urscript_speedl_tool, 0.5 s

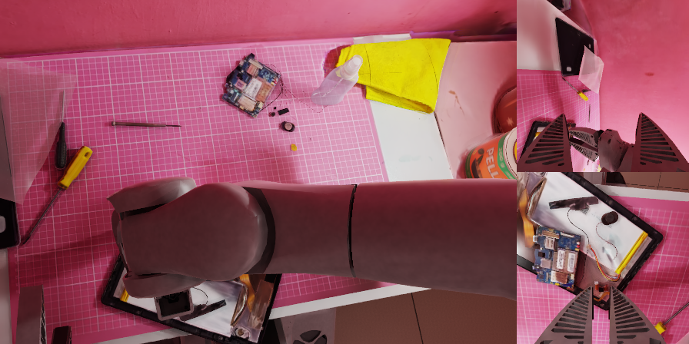R -21 709 92, -4 99 17, -97 0 -24, 27. L -126 559 -31, -14 36 92, -5 -93 36, 119. Camera 739, 17 96 24, 98 -18 0

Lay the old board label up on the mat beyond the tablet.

speedl(in_tool([-0.001, -0.008, -0.022, 0.00, 0.00, -0.01]), a=5) # right
rq_move(198) # right
speedl(in_tool([0.000, 0.000, 0.000, 0.00, 0.00, 0.00]), a=5) # left
rq_move(2) # left
